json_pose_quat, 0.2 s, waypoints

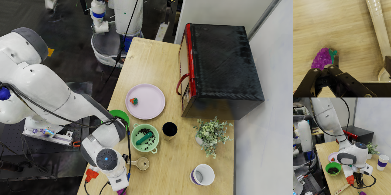R 381 -298 74, 2 -2 -100, 49 87 -1, 76. Camera 491 -404 1056, 4 46 -89, 100 -7 1
{"arm": {"position": [0.381, -0.298, 0.074], "rotation": [0.011, 0.253, 0.967, -0.006], "gripper": 0.076}}

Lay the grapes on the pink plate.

{"arm": {"position": [0.374, -0.324, 0.083], "rotation": [-0.002, 0.369, 0.929, -0.002]}}
